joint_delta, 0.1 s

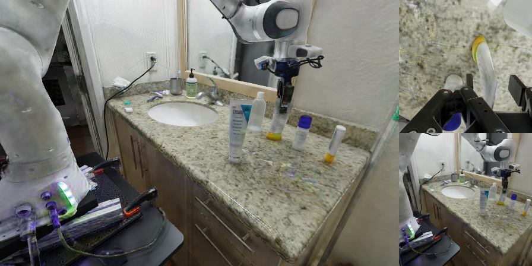R joints -20 31 -5 -91 0 127 34, 643 -302 123, 4 -7 -100, 86 50 -1, 50. Camera -22 -512 330, 66 60 -44, 68 -73 2

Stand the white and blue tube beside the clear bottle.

R504441497486496457498501
